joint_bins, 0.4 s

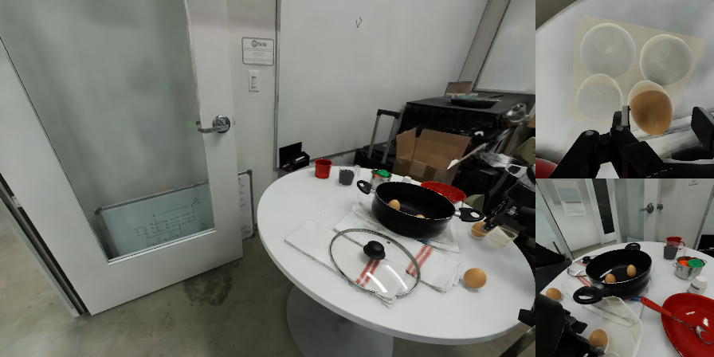R joints -64 41 19 -149 -18 194 -38, 364 -205 57, 26 12 -96, -10 99 10, 55. Camera 338 711 516, 72 -52 -46, -58 -81 1

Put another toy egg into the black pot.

130 129 127 128 129 130 127 168
